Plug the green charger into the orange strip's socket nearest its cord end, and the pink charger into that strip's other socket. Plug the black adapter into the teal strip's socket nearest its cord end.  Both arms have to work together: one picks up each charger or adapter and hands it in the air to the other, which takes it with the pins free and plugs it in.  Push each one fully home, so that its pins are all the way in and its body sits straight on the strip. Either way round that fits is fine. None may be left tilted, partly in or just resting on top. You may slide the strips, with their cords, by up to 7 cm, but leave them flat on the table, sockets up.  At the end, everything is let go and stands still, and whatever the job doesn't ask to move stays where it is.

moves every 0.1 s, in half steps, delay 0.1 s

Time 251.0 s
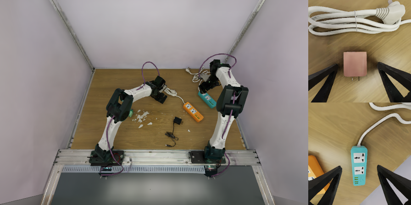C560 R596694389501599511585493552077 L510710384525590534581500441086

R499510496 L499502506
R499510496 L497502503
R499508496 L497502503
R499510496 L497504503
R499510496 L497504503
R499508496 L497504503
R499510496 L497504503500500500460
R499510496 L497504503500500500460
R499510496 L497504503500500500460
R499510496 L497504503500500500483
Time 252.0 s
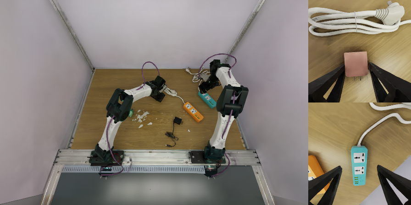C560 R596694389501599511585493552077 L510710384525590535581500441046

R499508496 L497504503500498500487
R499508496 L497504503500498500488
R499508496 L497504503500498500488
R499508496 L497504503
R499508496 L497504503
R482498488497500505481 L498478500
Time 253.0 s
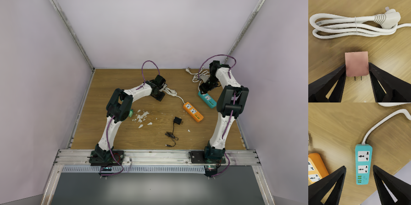C560 R592693385497600509585498553058 L511708384526590535580500441044

R420452473499498522500 L505410485527514479490
R419458466497500524500 L516400493535518473490
R430468466493500521500 L515410495534518475490
R424464465493500523500 L518412492536518473490
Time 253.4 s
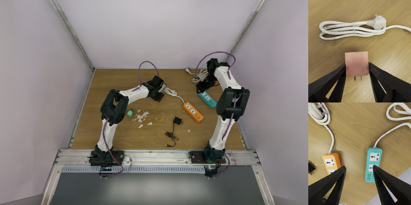C560 R581686382488599509583505555058 L510702381534584541577500436044

R418458464493500525500 L523412491539520472490
R427462468493502523500 L521420488535518473490
R421456467493502525500 L524414483537518471490
R419452466493500525500 L530410482540520468490
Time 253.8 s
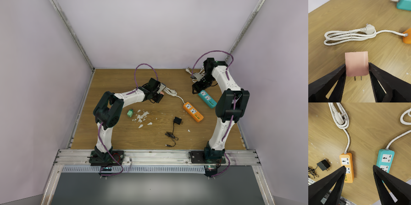C560 R573682378480598507582513556058 L511698379543577547573501431044

R429458470493502523500 L529416478537518471490
R422452471493500523500 L533418470539520470490
R418444472495500525500 L540416468542522468490
R427446476495502523500 L536424467539520472490
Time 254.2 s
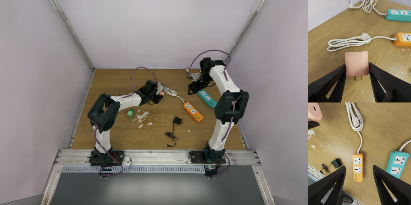C560 R562677372471596501579523556058 L512693377554565554569504427044

R420442473495500523500 L541422462539522470490
R418440470493502525500 L544418458544524468490
R426446474493502523500 L537422461539520470490
R420444471491500525500 L538422457542522468490
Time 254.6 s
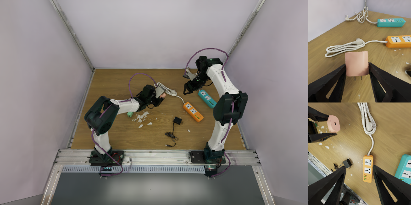C560 R552671368463593498576532557058 L515691372563553556563507423044

R419444468489500524500 L540418455544522467490
R426448472491500523500 L536422459542520468490
R424462471489500522500 L534422456539520470490
R429476470488502520500 L531418460537518469490
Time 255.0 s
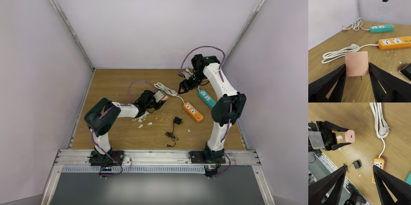C560 R543665365456590495573539557058 L518689368571542557559511420044

R434480475490502518500 L529424461537518471490
R439482479490502518500 L525434460532516474490
R454484484493502515500 L521442468527514479490
R465496490493502513500 L517452471522512482490
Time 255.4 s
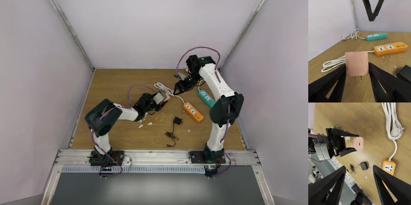C560 R535664361451586490570546555058 L521683365578526557555516418044

R473504494495502513500 L515464470517510485490
R473510494496502511500 L513474470515510489490
R472510496496500511500 L513480468512510490490
R471506502499500512500 L513484470512510492490
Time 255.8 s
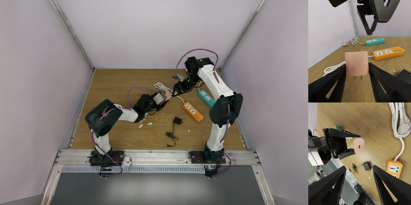C560 R533666359449585486569549553058 L522679364580519557554518418044

R473504502499500512500 L511488470512510492490
R475510503497500512500 L509490469512510492490
R477504503500500510500 L508490471510508494490
R479500504500500510500 L507490475507508495490
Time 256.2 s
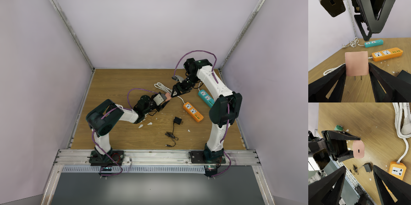C560 R532667359448584486568551552058 L523679363581516556553520418044

R481498502500500508500 L507488477505506495490
R481496502500500508500 L507490479505506495490
R484496501498500508500 L505490478505506495490
R484496501498500508500 L505492478505506497490
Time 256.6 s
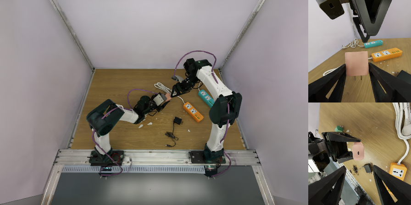C560 R532668359447584486568551553058 L523678362582514556553520417044

R484496501499500506500 L505494478503506497490
R483496502501500506500 L505496478502506498490
R483496502501500506500 L505496478503506497490
R483496502501500506500 L505496478503506497490
R484496501499500506500 L505496478503506497490
R484496501499500506500 L504496480
R485498501499500506500 L504496480
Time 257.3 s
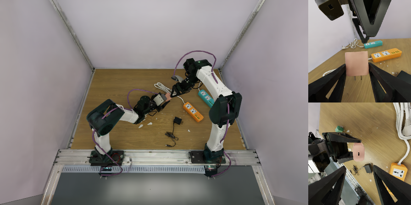C560 R531667359447584486567552553058 L523678362582514555552520417044

R487498503 L504496482
R489498504 L503494484
R489498504 L503496484
R489498504 L503496484
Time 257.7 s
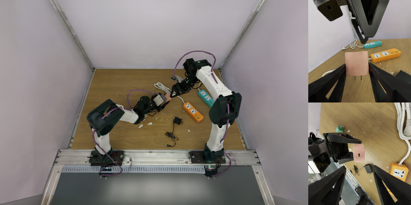C560 R531667359447583486567552553058 L523678362583513555552520417044

R489498504 L503496484
R491498504 L503496484
R493500503 L503496484
R495500503 L503496486
R497502503 L503494488
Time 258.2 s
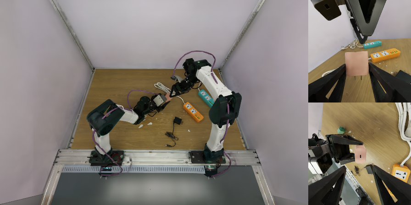C560 R530667359445582486566553552058 L524679361583513554551520417044

R497502503 L502492492
R499502504 L501490496
L501492496
L501492496
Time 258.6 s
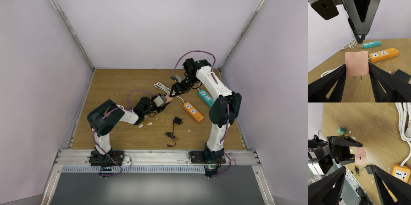C560 R530667359445582486566554552058 L524679360583513554551520416044

L500492498
L500492498
L500492498
L500492498
L500492498
L500492498
L500492498
R500504502 L498494498
R500504500 L498494498
L500494498
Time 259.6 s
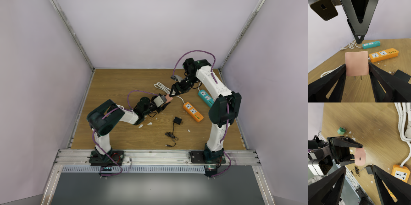C560 R530667360445582486566554552058 L524679360584513553551520416044

L500492500
L500492500
L500492500
R494508501 L500492500
R487516503 L500492500
R476528505 L500492500
R471540504498500502500 L500492500
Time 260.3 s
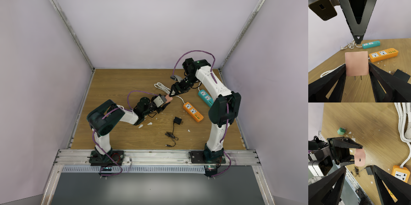C560 R528667360444582487566553554058 L524679360584513553550520416044

R477540501 L500492500
R482540498 L500492500
R484536499 L500492500
R484534497 L500492500
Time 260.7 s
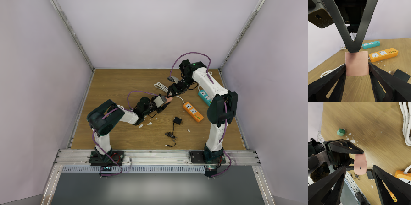C560 R525671361444582486565554554058 L524679360584513553550520416044

R485532495 L500494500
R489526496 L500496500
R493524496
R493526494
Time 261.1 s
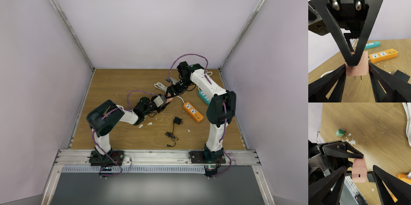C560 R523674361444582486565554554058 L524678360584512553550521416044

R491528492
R494526490
R493522492
R497518493
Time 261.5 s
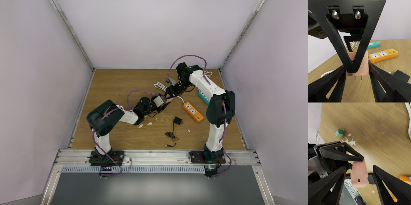C560 R521676361444581486565554554058 L524678359584512553550521416044

R499516494
R502516492
R502516492
R502516492
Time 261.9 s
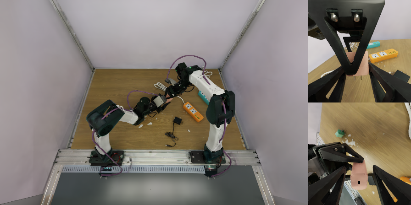C560 R521676361443581487565554554058 L524678359584512553550521416044

R502514492
R502514492
R502514492
R502514492
R502514492
R502514492
R501510494
R500506498
hold
